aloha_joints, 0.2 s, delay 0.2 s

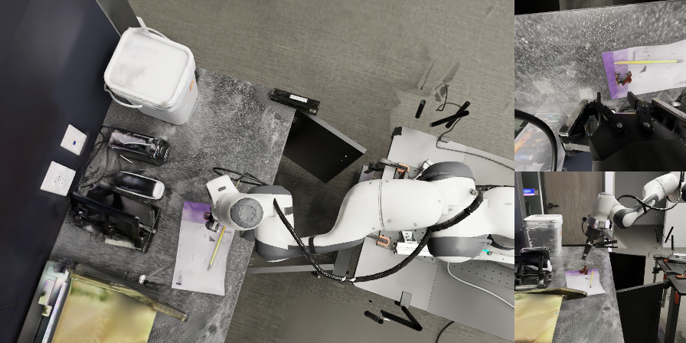R joints 13 57 7 -58 -17 135 25, 834 239 90, 34 -1 -94, 0 100 -1, 60. Camera 676 287 1235, 6 -17 -98, -94 -35 0
[0.231, 1.002, 0.120, -1.016, -0.289, 2.351, 0.433, 0.71]

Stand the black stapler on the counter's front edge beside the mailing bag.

[0.111, 0.877, 0.167, -1.226, -0.248, 2.379, 0.330, 0.71]
